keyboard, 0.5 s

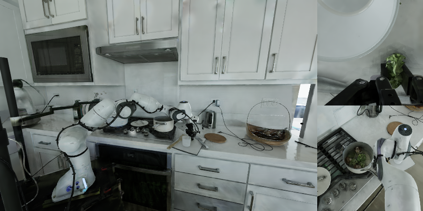R 286 450 922, 25 96 12, -42 -1 91, 17. Camera 473, 0 17 99, 100 0 0

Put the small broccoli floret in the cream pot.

> a12 r48 s5 x17
